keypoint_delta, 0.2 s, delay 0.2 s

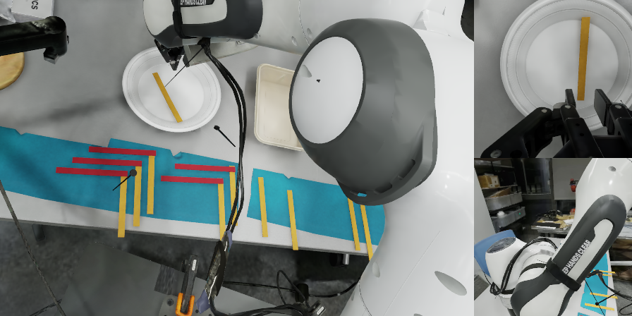R 120 740 527, 0 100 -1, -88 0 -47, 27. Camera 865, 29 88 38, 95 -31 0

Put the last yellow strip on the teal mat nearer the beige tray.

R496562476495500501503500506
